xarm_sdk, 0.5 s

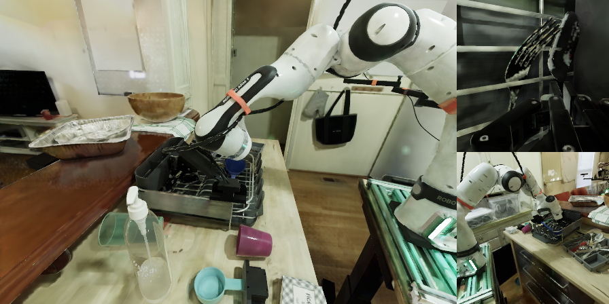R 784 194 66, 54 36 -76, 74 22 63, 7. Camera 385 610 458, 36 -82 -44, -91 -41 3
arm.set_servo_cartesian([783.5, 193.6, 66.2, 140.3, -8.4, 113.3])
arm.set_gripper_position(70)

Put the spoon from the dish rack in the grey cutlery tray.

arm.set_servo_cartesian([739.6, 139.7, 142.9, 145.1, -5.1, 119.1])
arm.set_gripper_position(1)
